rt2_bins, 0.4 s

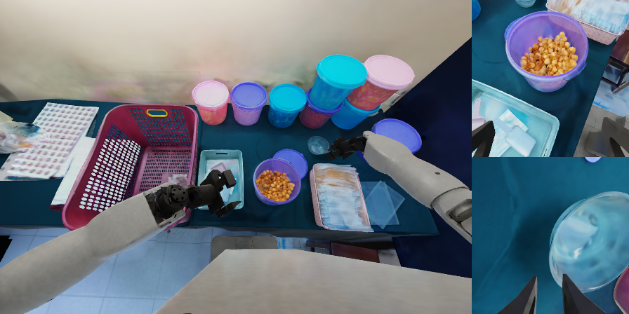R 597 -464 82, 29 17 -94, 81 48 33, 22. L 308 74 342, 30 -68 -67, -91 -41 1, 90. Base. Head 0 63. Camera 160 59 893, 44 0 -90, 0 -100 0

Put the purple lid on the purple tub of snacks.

0 127 126 128 128 128 126 192 128 128 128 128 128 128 0 128 128 128 128 128
